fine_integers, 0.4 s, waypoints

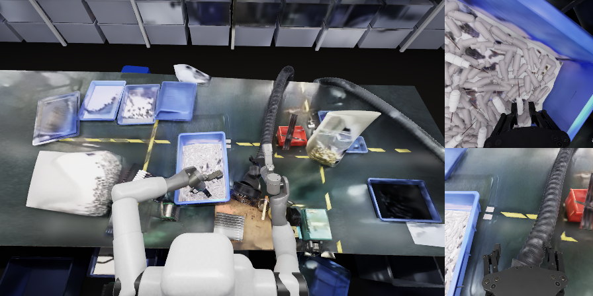R 572 -229 220, 81 11 -58, 14 -99 0, 72. L 409 49 42, 0 -22 -98, -79 -60 14, 20. Camera 79 -34 1234, 47 0 -88, 2 -100 0
57176,-22911,22003,-27275,-1934,-14154,7239,40888,4918,4210,26413,-12915,1387,2008

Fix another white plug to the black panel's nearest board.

57176,-22911,22003,-27275,-1934,-14154,7240,40881,5035,2948,26423,-12918,1343,2100
